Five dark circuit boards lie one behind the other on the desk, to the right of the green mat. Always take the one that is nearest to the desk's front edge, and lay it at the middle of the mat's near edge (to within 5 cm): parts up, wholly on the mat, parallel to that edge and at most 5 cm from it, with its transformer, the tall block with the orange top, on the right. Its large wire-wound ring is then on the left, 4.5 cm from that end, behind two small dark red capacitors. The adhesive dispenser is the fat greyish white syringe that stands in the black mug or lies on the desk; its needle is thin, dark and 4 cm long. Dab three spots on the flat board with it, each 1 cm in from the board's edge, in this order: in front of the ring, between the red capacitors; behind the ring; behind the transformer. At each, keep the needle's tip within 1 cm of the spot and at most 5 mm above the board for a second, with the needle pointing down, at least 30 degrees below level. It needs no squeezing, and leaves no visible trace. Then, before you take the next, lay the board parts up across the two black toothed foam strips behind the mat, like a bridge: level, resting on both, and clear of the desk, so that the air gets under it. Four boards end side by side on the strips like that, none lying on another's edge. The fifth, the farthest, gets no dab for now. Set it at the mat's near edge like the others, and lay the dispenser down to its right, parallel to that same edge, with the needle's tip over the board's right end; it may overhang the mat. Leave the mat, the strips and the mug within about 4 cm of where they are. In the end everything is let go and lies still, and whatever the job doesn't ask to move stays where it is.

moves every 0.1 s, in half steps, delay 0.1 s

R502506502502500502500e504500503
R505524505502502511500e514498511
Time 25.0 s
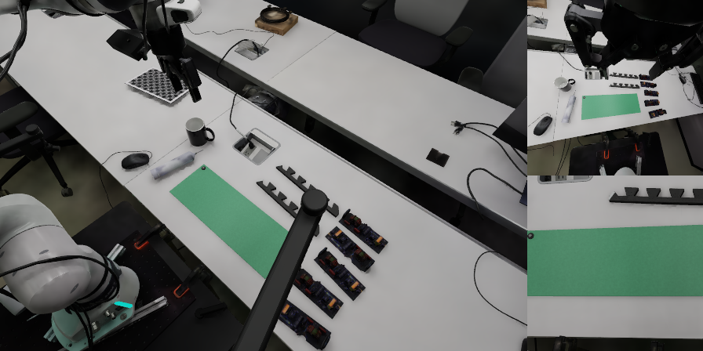C555 R453622390517597483434525571087e387547295

R512550512506506521500e533498522
R523582520510512536500e554496538
R533612528515516550500e577498555
R545640533518522556500e597504571
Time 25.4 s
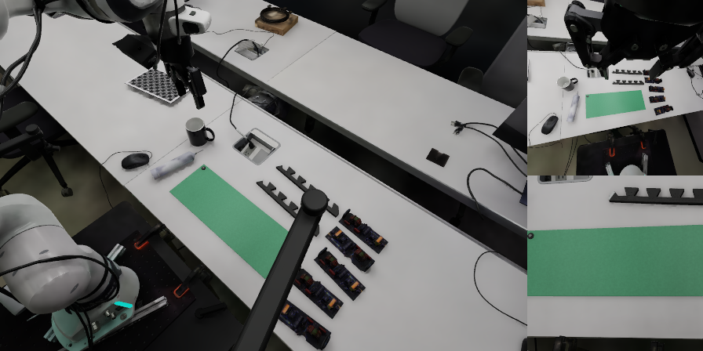C555 R455628391507599485435516575087e391547298

R559662531521530561500e611512583
R573680525524540559500e621522595
R589696512524552555500e626534602
R612712490522562547500e629548607
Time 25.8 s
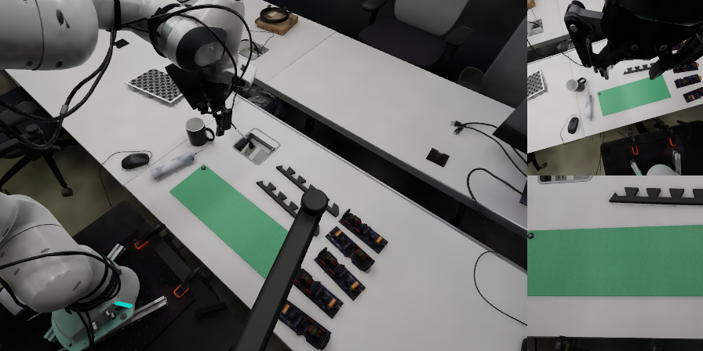C555 R464652393476597498449489585087e406548308

R632724459518570536500e629564609
R653732420512576523500e625578608
R613664435504554511500e585560579
R619664404498556502500e579568578
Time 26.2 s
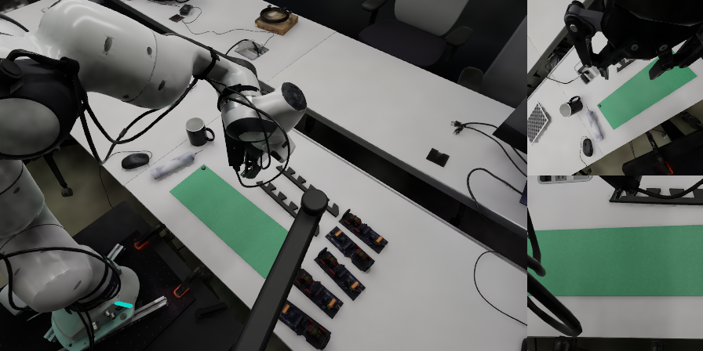C555 R483685384460590519486474596087e424556322

R632660370492562490500e573578578
R658670311485570481500e576592583
R621628341485550483500e558574563
R619622304478548478500e558584563
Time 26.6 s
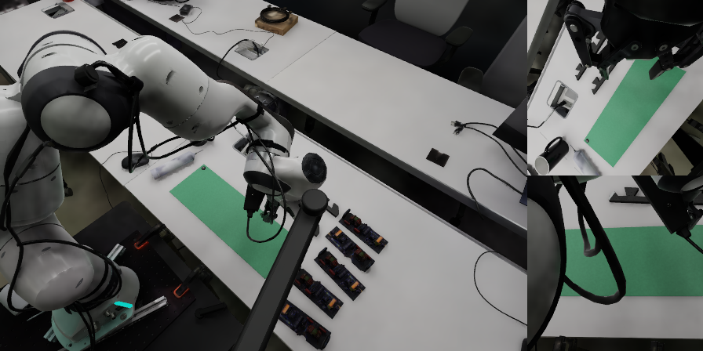C555 R502709362471592527517477596087e436566332

R620600278469550470500e551590564
R596568332476536475500e533570551
R594554298469534472500e533578551
R595534280463534467500e531582552
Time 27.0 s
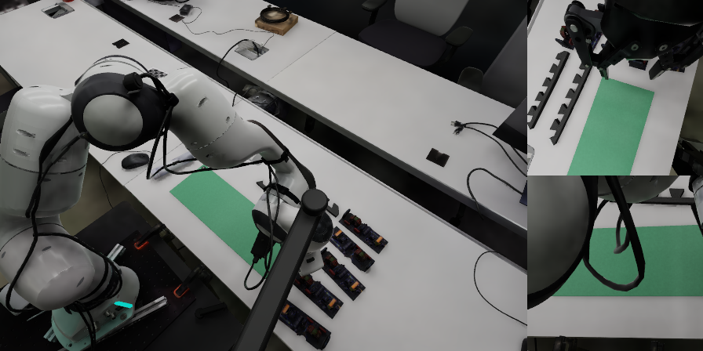C555 R517724331487597520539486591087e444577339

R598512254457536460500e529588552
R588492254454532461500e528588550
R570478285457524466500e520582544
R552472337464516473500e513568539
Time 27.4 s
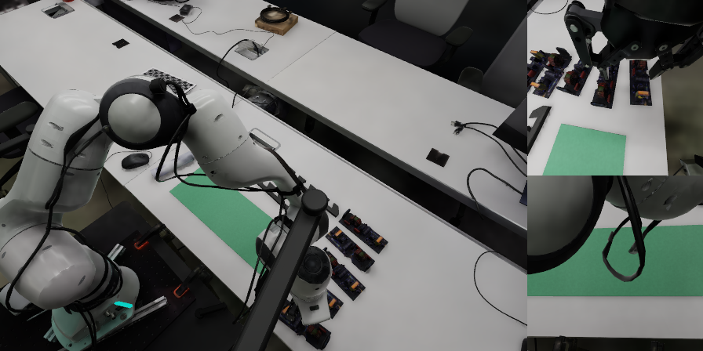C555 R529725295507600502554495584087e449587344

R539476397473508481500e506552532
R527484450484502487500e500534524
R521490484491500492500
R517494497495498495500
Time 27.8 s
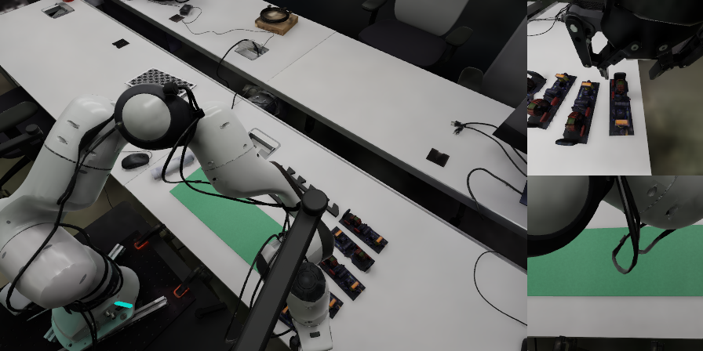C555 R533723278515598489559500580087e450594347

R516494499497498495500
R514494499
R514494499
R511494498
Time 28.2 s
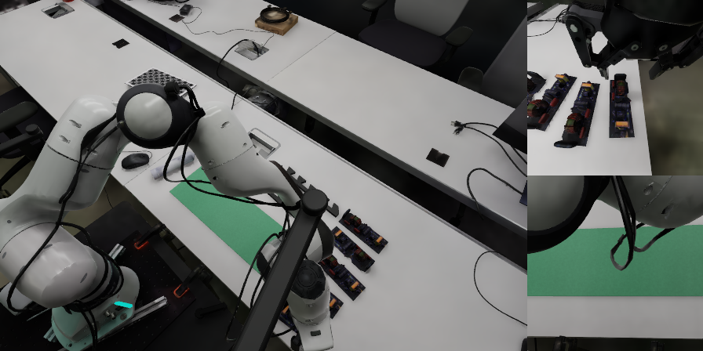C555 R534723277516598488559500581087e450595348

R508496499
hold
hold
hold
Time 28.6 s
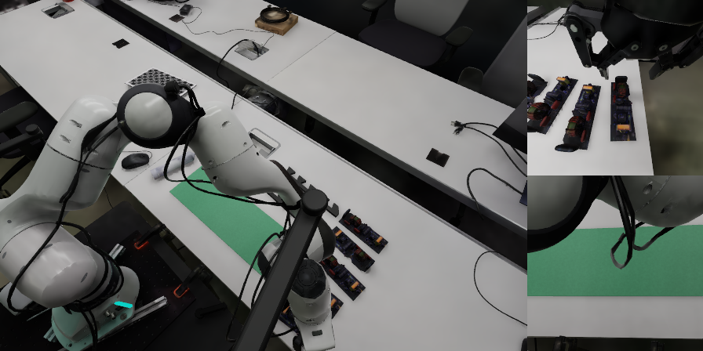C555 R535722277517598488559500581087e450595348

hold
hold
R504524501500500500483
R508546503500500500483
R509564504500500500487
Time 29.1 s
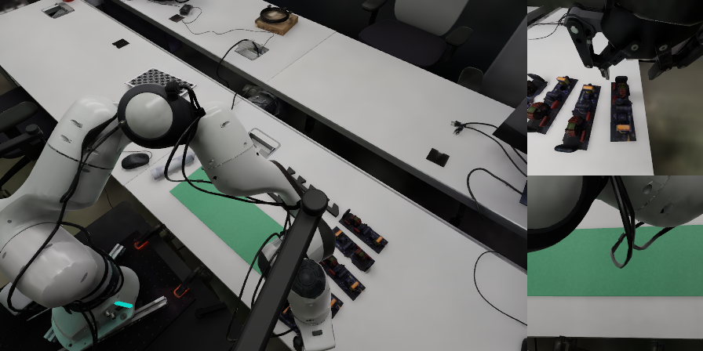C555 R535722277517598488559500581079e450596349

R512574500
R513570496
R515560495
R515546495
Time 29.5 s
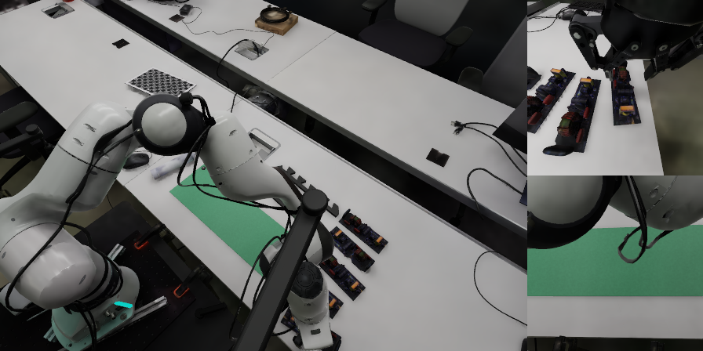C555 R536731278517598487559501581071e453602349

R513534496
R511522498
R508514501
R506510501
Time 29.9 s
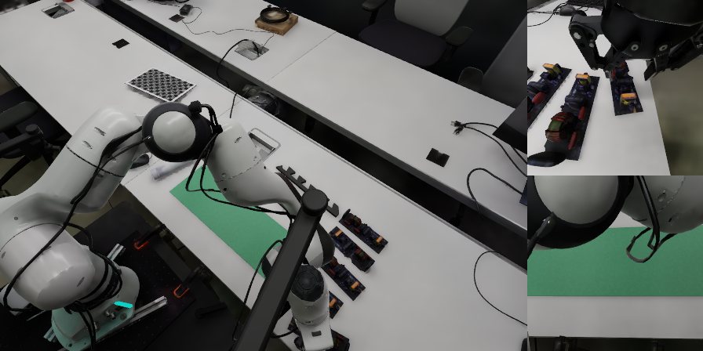C555 R537735278517598486559501581071e455606349

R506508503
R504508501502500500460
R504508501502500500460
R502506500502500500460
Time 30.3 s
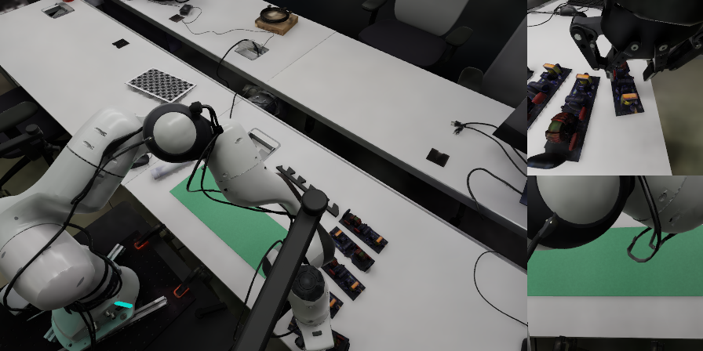C555 R537736278517598486558501581062e455606349

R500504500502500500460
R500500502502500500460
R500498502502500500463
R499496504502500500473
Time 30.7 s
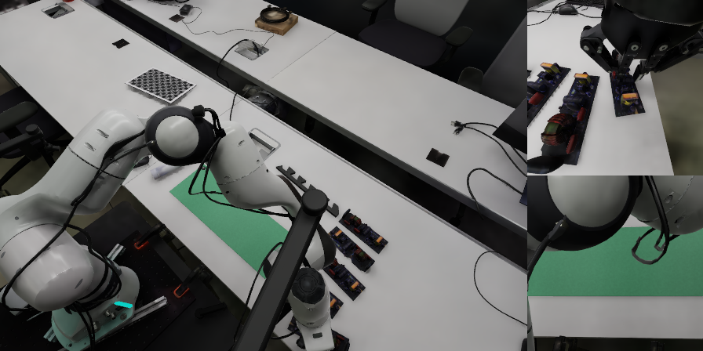C555 R538737277517598487559501581023e456607348

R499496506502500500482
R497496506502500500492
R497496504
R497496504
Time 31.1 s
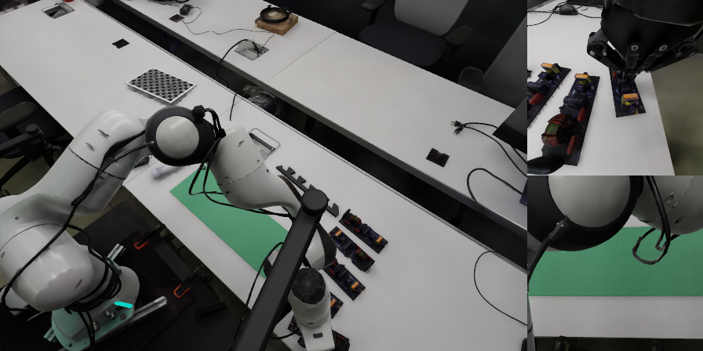C555 R538737277517598487559500581000e456607348

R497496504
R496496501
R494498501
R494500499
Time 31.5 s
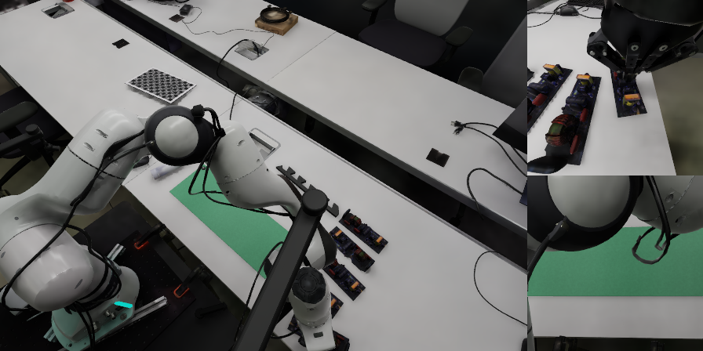C555 R538736278518598488559500581000e456606347

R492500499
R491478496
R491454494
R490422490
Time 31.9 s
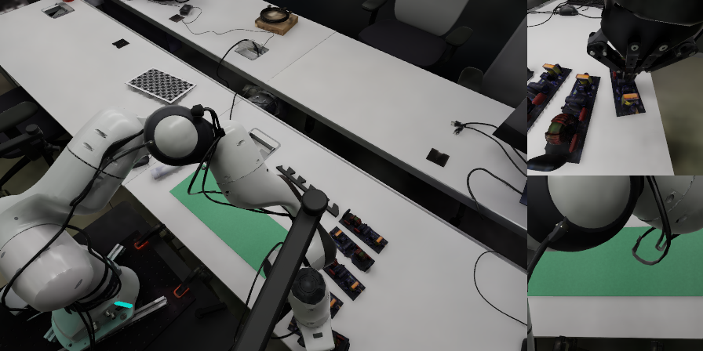C555 R538736278517598488558500581000e456605347

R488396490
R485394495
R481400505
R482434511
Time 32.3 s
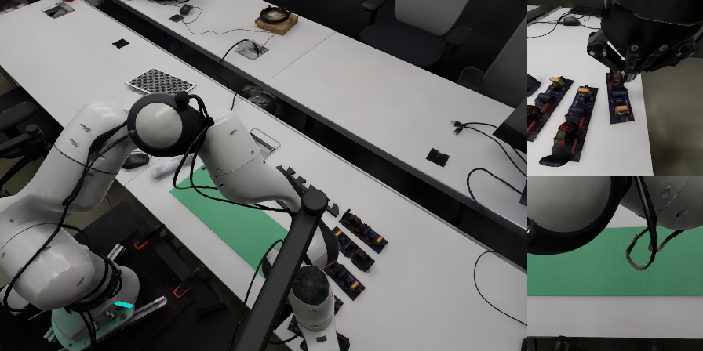C555 R538723274518597486557501582000e453597346

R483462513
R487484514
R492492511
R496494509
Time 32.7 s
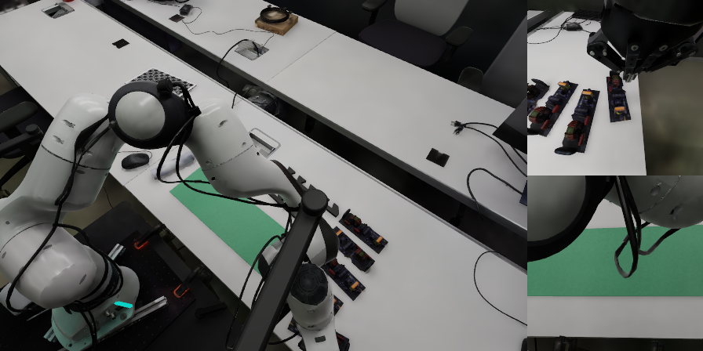C555 R536718274518598488557499582000e450591346

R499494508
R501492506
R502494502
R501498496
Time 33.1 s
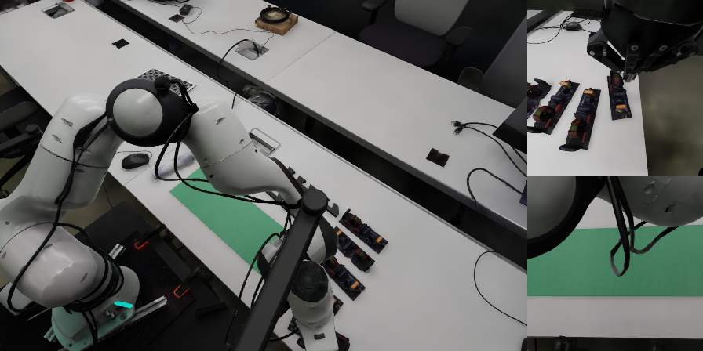C555 R535717276517598489558499581000e449591347

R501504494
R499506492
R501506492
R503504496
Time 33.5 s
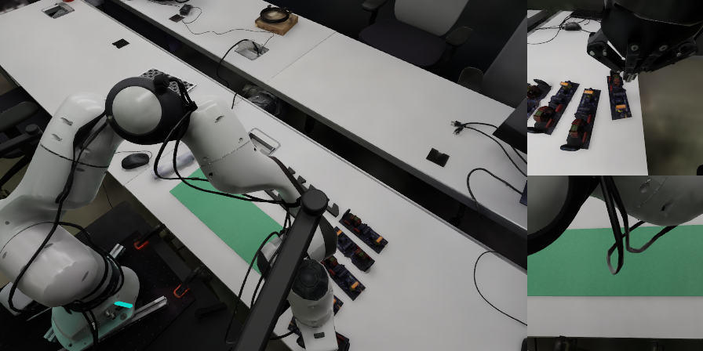C555 R535716276517598488559500581000e449592347

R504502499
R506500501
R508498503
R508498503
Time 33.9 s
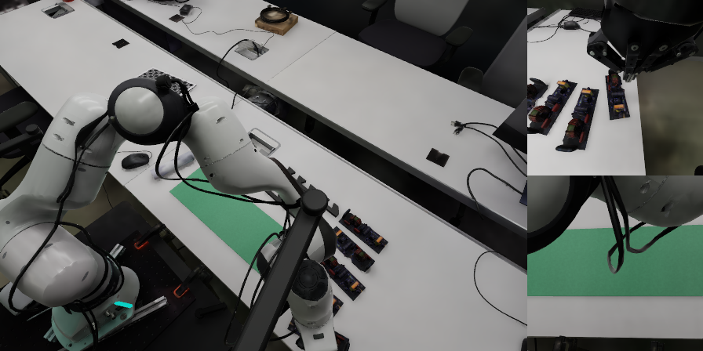C555 R535717275516598487559501581000e449592348

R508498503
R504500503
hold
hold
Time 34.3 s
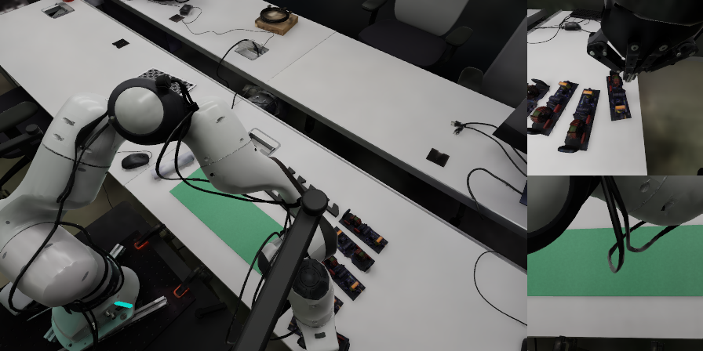C555 R535717275517598487559500581000e449592348

hold
R506506499500498500540
R512512500500494500540
R520522502500490500540
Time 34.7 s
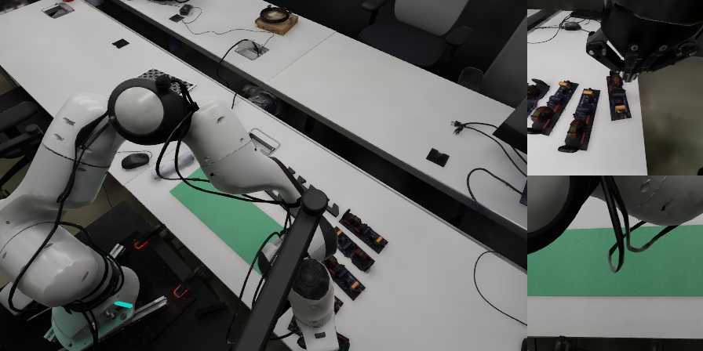C555 R536717276517598488558500581008e449593348

R528530501500486500540
R533538500500482500540
R535540498500480498539
R540550491502484498529
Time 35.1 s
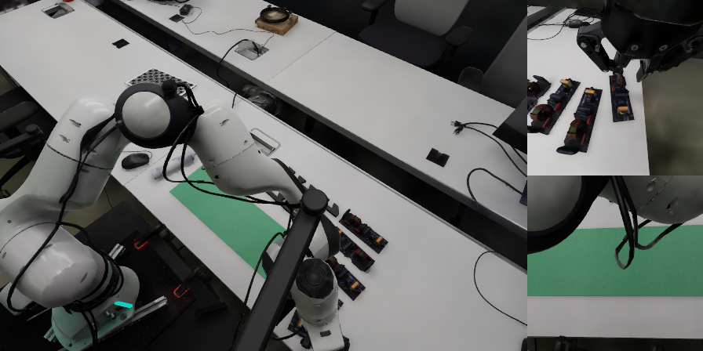C555 R538719277517598488554501584045e451595347

R543558486502488498520
R544562482500490498511
R544564480500490498500
R540560481500492498500
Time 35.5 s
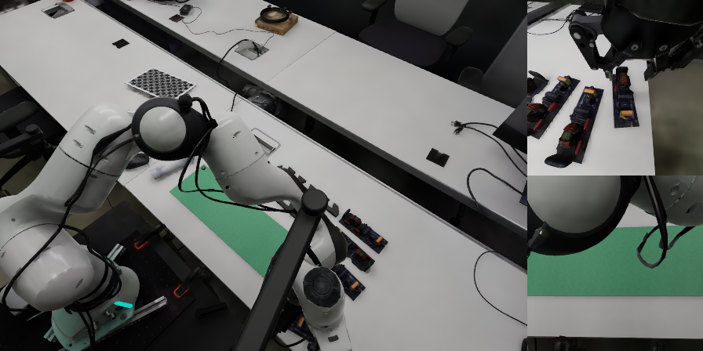C555 R543726275517598489551500586070e456601345

R537556484500492498500
R533548486500494498500
R530540489500494498500
R526532493500494498500
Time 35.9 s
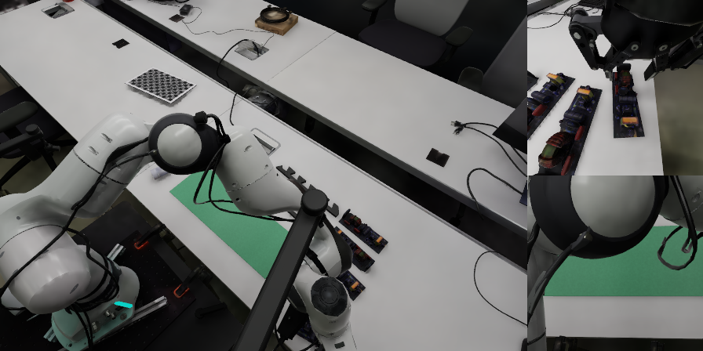C555 R547733273517598489549501587070e460607343

R521526496
R515518497
R511512498
R508510499
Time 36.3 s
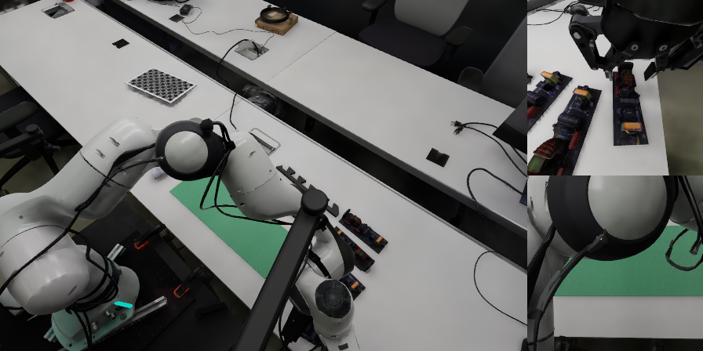C555 R549736272517598489548502588070e462610342

R506508499
R506508499503498496460
R504506499503498496460
R503504496500498498460
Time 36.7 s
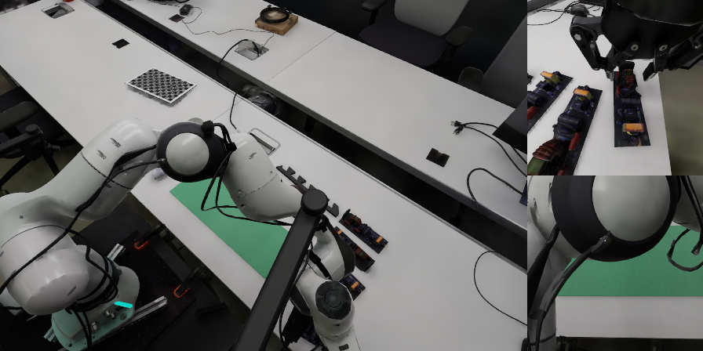C555 R550737273518598490548501588062e462611341

R502500498500498498460
R502498500498500498460
R502496500498500498463
R500496502498500498473
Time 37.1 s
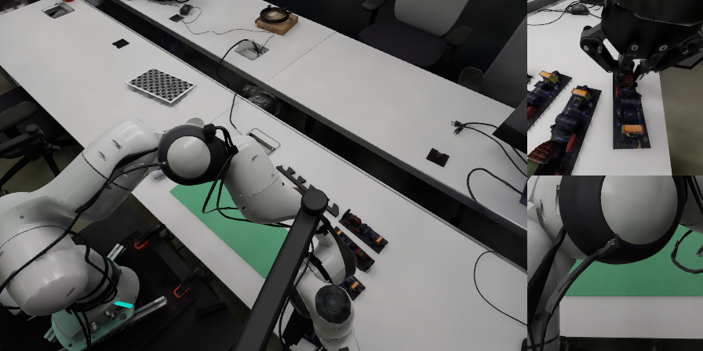C555 R550737272518598490547500588025e463611340

R500496502498500500477
R500496502498500500477
R500496502498500500477
R500496502
R500496502
R500496502
R500496502
R483474505
R466452510
R440418517
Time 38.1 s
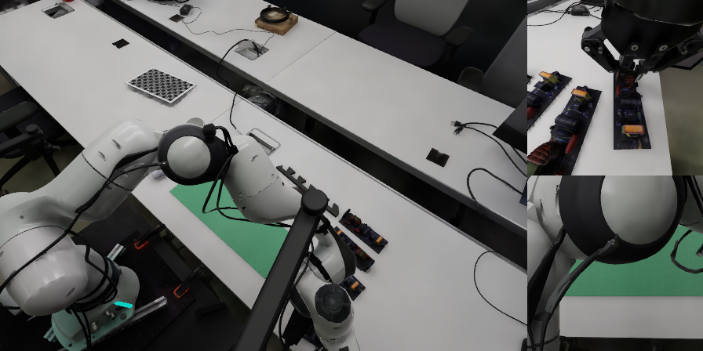C555 R550737272519598490547500588023e462610341

R416388525
R409378528
R405382529
R422416524506500503490
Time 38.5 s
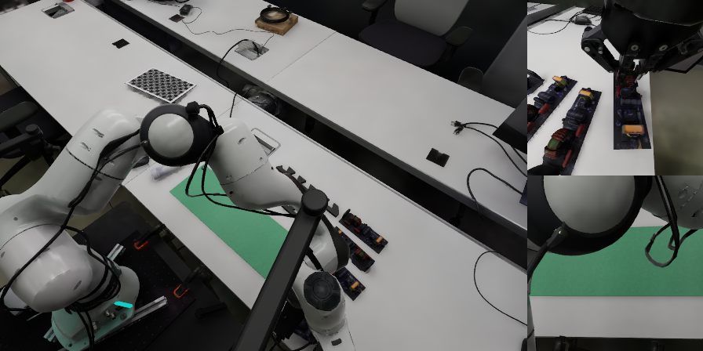C555 R544725274520597487547502588023e456602345

R440448516505500505490
R458470507505500505490
R472480499
R478482498
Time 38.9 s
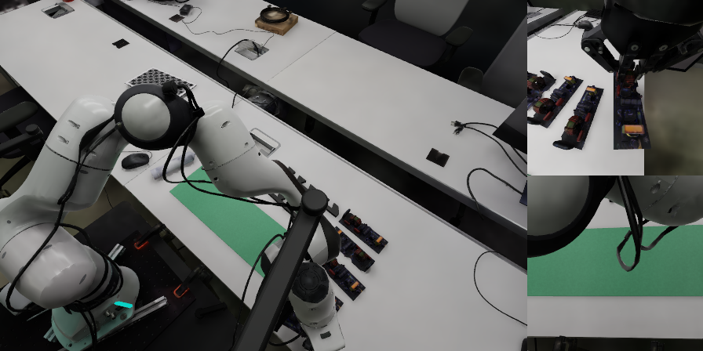C555 R538719276520597489547500588023e451594346

R482482499
R486482501
R491484504
R495490507
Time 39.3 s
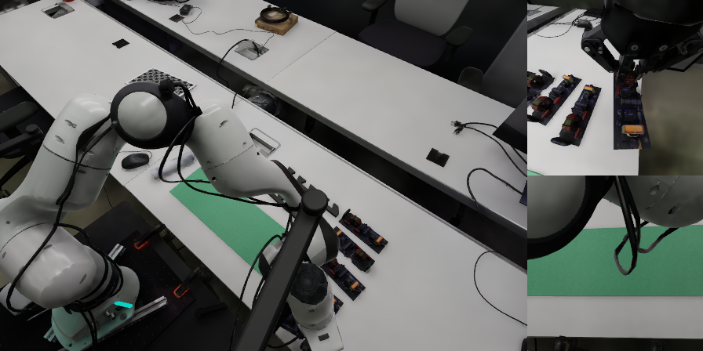C555 R536718275519598489547501588023e450592346

R497496508
R499502504
R500504502
R500504498
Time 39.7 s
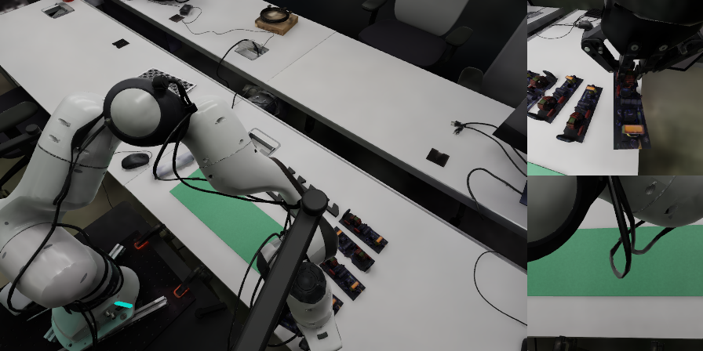C555 R536716276519598490547500588023e449590346

R502504498
R503502496
R503502496
R503502496
R503504496
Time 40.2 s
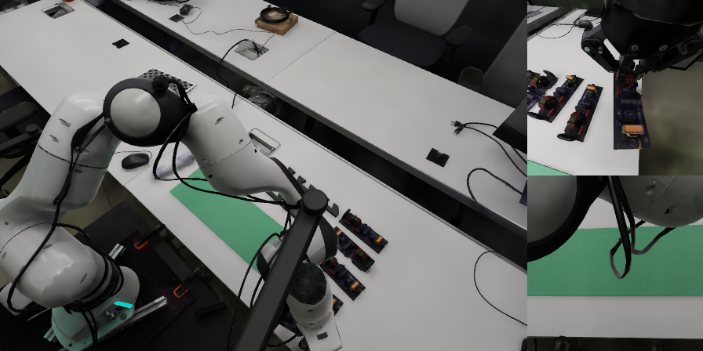C555 R535716277518598491547499588023e449590346

R503504496
R503504496
R503504496
R503504496
R504502499
R504502499
R506500501
